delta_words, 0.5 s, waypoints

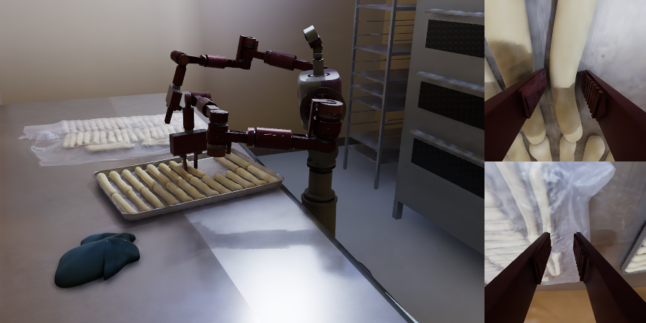R -357 630 2301, -29 95 -6, 23 1 -97, 25. L -221 756 1991, 0 100 0, 87 0 50, 39. Base. Camera 777, 0 34 94, 100 0 0

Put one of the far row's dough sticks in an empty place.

R right 0 tipaway 0 close 1 L left 2 up 45 near 5 ccw 1 close 1 B500500500
